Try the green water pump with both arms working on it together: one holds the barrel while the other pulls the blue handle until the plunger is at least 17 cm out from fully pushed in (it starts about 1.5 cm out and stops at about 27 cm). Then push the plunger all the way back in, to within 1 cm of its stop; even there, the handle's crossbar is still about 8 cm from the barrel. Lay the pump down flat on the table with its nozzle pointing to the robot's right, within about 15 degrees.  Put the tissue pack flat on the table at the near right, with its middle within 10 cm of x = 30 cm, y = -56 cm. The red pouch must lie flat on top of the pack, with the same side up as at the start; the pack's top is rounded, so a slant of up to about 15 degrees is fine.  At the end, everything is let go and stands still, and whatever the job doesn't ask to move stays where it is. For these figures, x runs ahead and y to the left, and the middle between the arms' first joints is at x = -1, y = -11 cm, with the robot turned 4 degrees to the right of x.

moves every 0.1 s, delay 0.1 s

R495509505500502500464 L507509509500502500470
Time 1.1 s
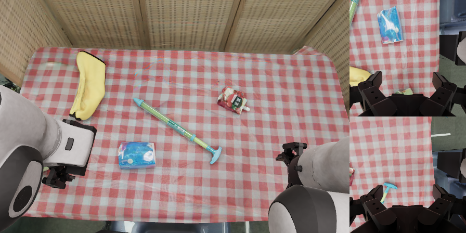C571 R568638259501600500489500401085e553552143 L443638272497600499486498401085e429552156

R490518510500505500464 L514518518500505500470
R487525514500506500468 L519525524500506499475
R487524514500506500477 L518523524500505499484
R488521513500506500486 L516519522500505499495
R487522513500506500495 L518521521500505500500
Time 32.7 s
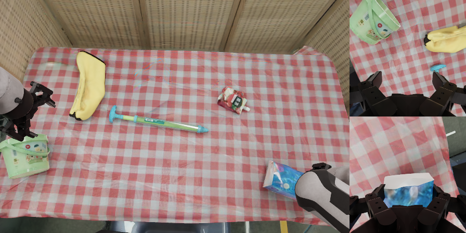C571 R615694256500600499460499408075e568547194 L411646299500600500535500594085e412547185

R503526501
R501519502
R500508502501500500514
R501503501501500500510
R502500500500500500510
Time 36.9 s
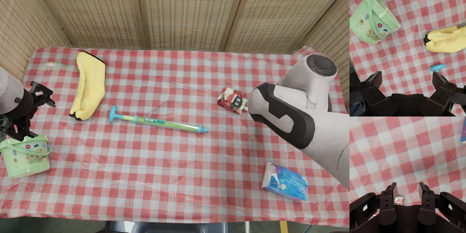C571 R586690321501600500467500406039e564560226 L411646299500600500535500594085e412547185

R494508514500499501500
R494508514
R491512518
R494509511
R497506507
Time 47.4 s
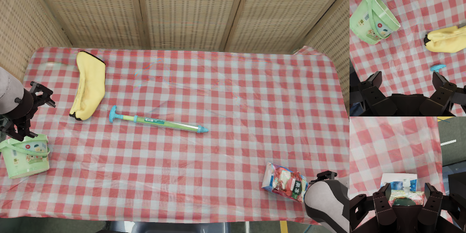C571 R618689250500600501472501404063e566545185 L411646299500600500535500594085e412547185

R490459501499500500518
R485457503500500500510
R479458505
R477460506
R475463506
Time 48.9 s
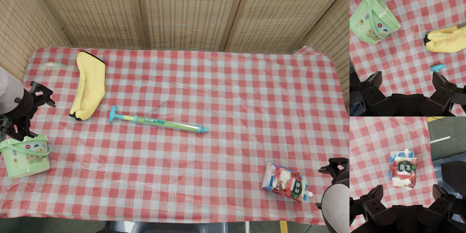C571 R603656254501600500472500404085e552547156 L411646299500600500535500594085e412547185

hold
hold
hold
hold
hold
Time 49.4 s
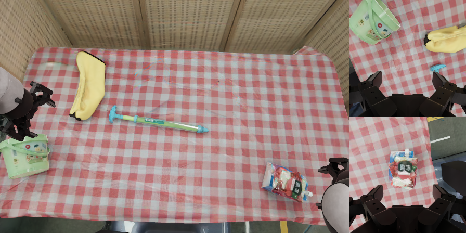C571 R603656254501600500472500404085e552547156 L411646299500600500535500594085e412547185

hold
hold
hold
hold
hold
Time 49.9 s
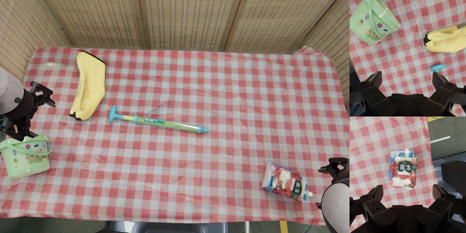C571 R603656254501600500472500404085e552547156 L411646299500600500535500594085e412547185

done
